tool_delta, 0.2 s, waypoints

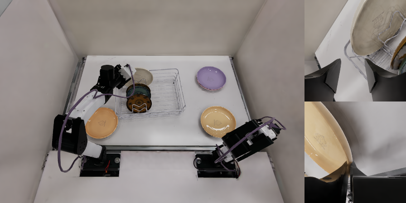R 433 902 309, -21 84 51, 52 53 -66, 4. L -183 748 597, 32 46 83, 63 55 -54, 45. Camera 940, 0 87 50, 100 0 0

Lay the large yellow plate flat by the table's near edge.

R477492505506491507496 L510496503502504501501
